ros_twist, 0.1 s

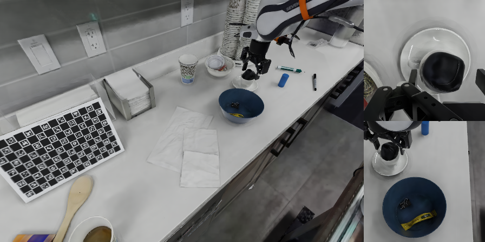R 644 -115 72, -1 0 -100, -98 17 1, 80. Camera 261 606 576, 52 -43 -74, -63 -78 1

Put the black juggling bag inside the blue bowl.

twist: {linear: {x: 0.000, y: 0.000, z: 0.000}, angular: {x: 0.00, y: 0.00, z: 0.00}}
gripper: {position: 0.080}
